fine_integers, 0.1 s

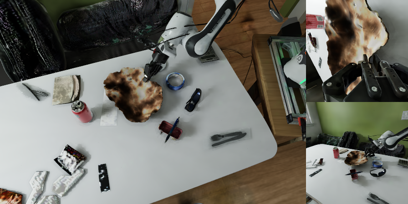R 746 72 49, 47 52 -71, -46 -55 -70, 20. Camera 674 623 881, 3 -46 -89, -100 -7 0
74611,7233,4877,-22514,8296,-3707,1976

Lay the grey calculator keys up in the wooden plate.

74693,7303,4714,-22525,8288,-3699,2554
